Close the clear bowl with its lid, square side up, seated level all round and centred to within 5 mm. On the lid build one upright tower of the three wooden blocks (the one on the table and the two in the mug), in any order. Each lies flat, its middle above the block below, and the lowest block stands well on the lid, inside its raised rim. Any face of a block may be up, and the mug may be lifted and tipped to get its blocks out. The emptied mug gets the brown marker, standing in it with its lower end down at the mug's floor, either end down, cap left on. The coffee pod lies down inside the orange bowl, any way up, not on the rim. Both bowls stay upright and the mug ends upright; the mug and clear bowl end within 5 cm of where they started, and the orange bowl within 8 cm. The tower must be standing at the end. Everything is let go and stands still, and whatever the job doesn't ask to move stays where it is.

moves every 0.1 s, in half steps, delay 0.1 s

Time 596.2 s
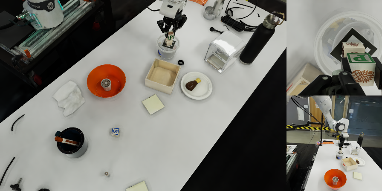C563 R534693432500600500595500532030e437562450

hold
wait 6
R501510502
R499518503
R499524503
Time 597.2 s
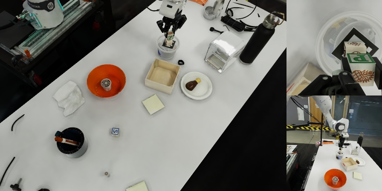C563 R533693431499600501595500532030e436562450

R503528501
R508524499
R512520498
R514518497
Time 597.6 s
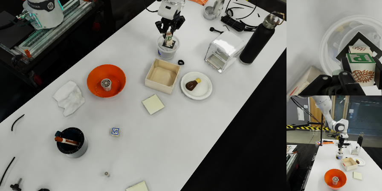C563 R532695432498600501595502532030e437562450

R514514497
R514514497
R512512498
R509510497
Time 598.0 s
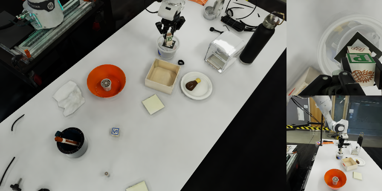C563 R532696432499600501595501532030e437563450

R508504497
R505500496
R505500496
R505500496
R503500497
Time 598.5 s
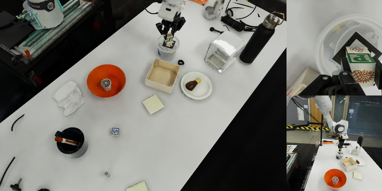C563 R533697432500600501595500532030e438563450

hold
hold
hold
hold
R497500499498500501519
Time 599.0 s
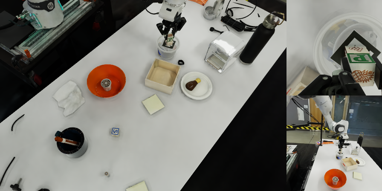C563 R534697432500600501595500532030e438564450

R497500499498500501519
R497500499498500501519
R498500501498500501511
hold
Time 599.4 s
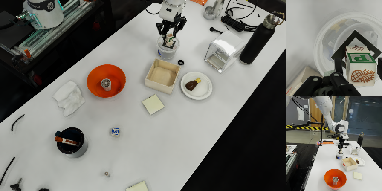C563 R534697431500600500595500532048e438564450

hold
hold
hold
hold
hold
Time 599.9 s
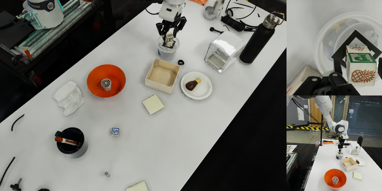C563 R534697431500600500595500532048e438564450

hold
hold
R499476498
R499454498
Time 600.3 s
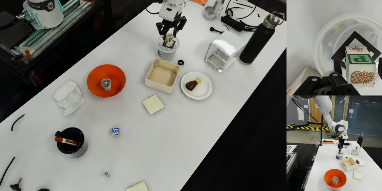C563 R534697432500600500595500532048e438563450

R492430484
R484412472501502502500
R456428428503506501500
R432450390503510501500
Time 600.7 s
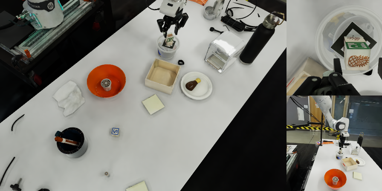C563 R534689429500600498595500531048e435561450

R409482358504512501500
R394504346507514502500
R393518349508514499500
R399522355508516497500
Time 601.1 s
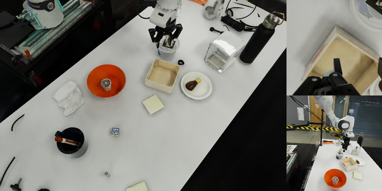C563 R523686406498600497597502522048e430558446

R407526359507518495500
R411532359504518494500
R417538357504518494500
R419546357504520494500
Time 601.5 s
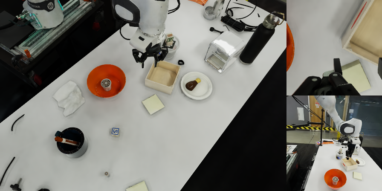C563 R507689381497600498599503510048e426558438

R422552354504520494500
R429556349504520494500
R434560345504518492500
R437564342504518492500
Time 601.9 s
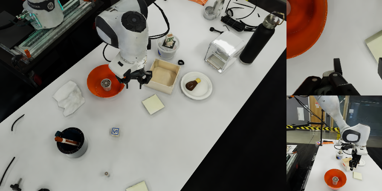C563 R492695359497600498600503498048e425563429

R437570342504516492500
R439574341504514492500
R450578361504510494500
R460578378504508494500
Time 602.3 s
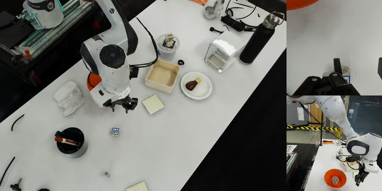C563 R479703335497600498599502487048e424571418

R479570416504504494500
R494560447506500494500
R507540472506498494500
R513522487506498494500
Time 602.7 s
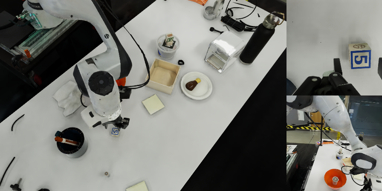C563 R472713323497600498598502483048e424581410

R513508494506496494500
R510502499506496494500
R508502499506496494500
R507504502506498494500
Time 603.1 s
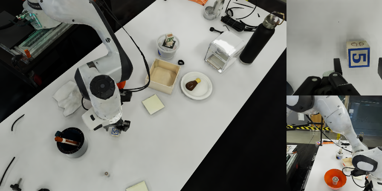C563 R473714321498600498599502483048e425584409

R504506501505498496500
R502506499
R504504499
R504502501
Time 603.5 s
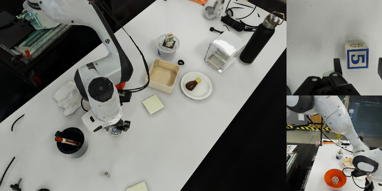C563 R474715321499600500599501484048e425584408

hold
hold
hold
hold
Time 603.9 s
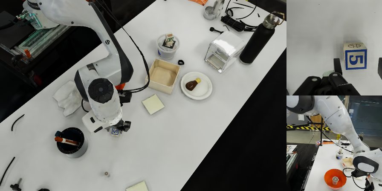C563 R474715321500600501599500484048e425585408

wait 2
R498514501500498500500
R497530503500494500500
R499544503500492500500
R500550500497492499500
R502546493496494499500
R503540490495496498500
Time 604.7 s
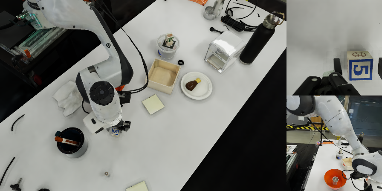C563 R474720323499600502599501487048e425587407

R504524488495496498500
R504514488
R504504488
R504502488
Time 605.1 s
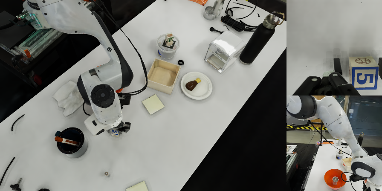C563 R473724323499600502599501488048e425590406

R505502490495498498460
R505502490496498499460
R502504493497500499460
R501504496497500499466
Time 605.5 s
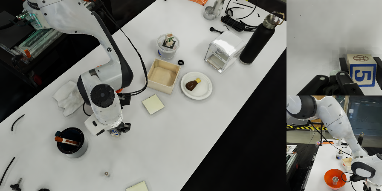C563 R474723322500600501599500489032e425590406

R499504496498500501471
R499504498498500501471
R498504501498500501471
R498504501
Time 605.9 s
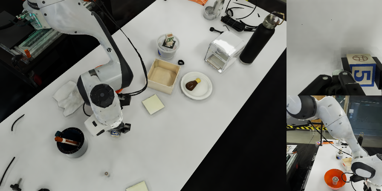C563 R474723322500600500599500488030e425590406

R498504501
R496504501
R496504501
R496504501
R497504503
R497504503
R497504503
R497504503
R497504503
R497504503
R497504503
R497504503
R497504503
R497504503
R497504503
R497504503
R497482503
R497460503
R510430528501498502490
R523402553
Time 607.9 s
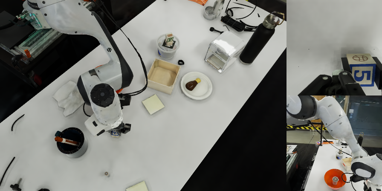C563 R475723321500600499599500489030e425589406

R545384601503494501490
R561376640505492502490
R567384669505488502490
R563392681504488505490
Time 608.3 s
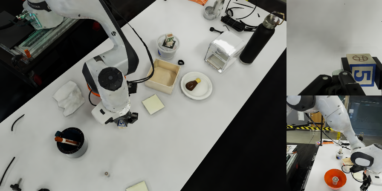C563 R484712331502600498600498495030e426580413

R557402683504486505490
R552408681503486503490
R551414677503486503490
R551418673501486504490
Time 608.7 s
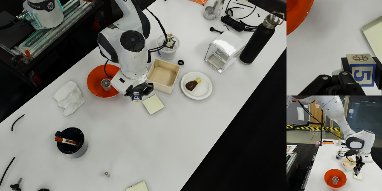C563 R498701356501600500600499505030e428568425

R553422670501484504490
R553426670501484504490
R552430668501484504490
R551432666501484504490
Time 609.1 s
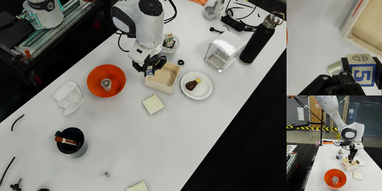C563 R511693380502600500599498516030e428561436

R551436666502486506490
R553440664500488506490
R552448662500488506490
R553454659500490506490
